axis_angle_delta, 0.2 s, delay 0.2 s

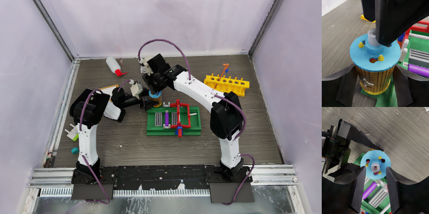R 384 23 171, 49 40 -77, 63 -77 0, 36. L 383 27 88, 32 -95 -1, -95 -32 0, 60. Camera -171 -29 950, 50 2 -87, -1 -100 -3

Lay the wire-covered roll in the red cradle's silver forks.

right position: -3.9 -5.0 3.6; rotation: 0.48 -0.79 -0.39 8.2; gripper: 3.7
left rotation: 0.34 0.94 0.00 0.1; gripper: 5.1
